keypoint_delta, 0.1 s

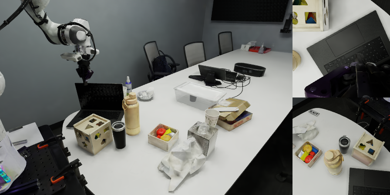R -369 374 947, -7 99 -11, -83 0 56, 0. Camera 675, -1 45 89, 100 2 0

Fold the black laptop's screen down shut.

R496497544506502508506502508
